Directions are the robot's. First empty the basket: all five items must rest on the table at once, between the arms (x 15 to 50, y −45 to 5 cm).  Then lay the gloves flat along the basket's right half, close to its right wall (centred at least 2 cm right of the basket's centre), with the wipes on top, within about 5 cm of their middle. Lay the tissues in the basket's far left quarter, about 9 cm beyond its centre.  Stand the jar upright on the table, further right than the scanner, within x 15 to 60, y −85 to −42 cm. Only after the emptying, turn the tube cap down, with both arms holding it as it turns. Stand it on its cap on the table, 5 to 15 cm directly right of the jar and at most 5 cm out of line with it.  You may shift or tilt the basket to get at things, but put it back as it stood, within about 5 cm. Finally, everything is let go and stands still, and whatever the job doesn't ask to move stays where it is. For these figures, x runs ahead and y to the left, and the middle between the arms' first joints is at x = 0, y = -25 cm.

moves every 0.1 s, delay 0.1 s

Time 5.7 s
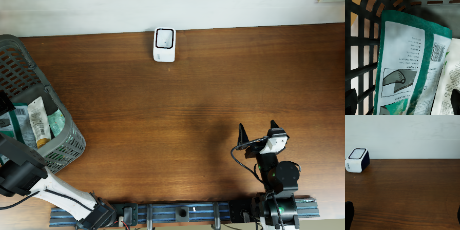C570 R564686308486511598599502514097 L353692313467594510574519564092

hold
hold
L495505497
L490511494
L491517496
L495522499
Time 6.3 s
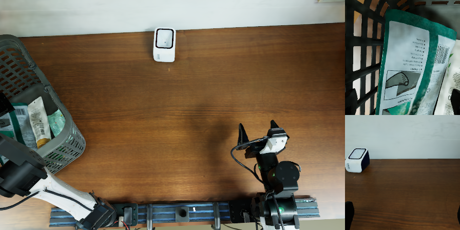C570 R564686308486511598599502514097 L350694312466593510572519566092

L499525502
L499527502498502498500
L500528502498502498500
L500530503498502498500
L500529503498502499500
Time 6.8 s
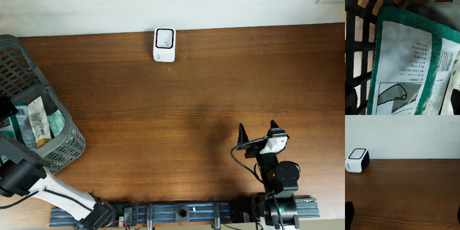C570 R564686308486511598599502514097 L350702313466593511572518566092

L500528503497501499500
L501521501497501498500
L500514500497501499500
L500510500
L500509500
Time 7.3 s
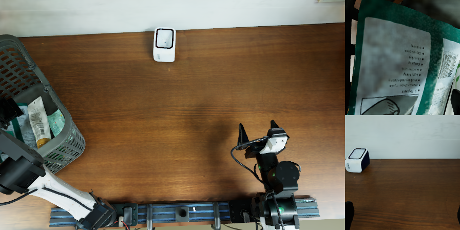C570 R564686308486511598599502514097 L350706314466593511573518566092

L500509500
L500509500
L500508500
L501506499
L501503499
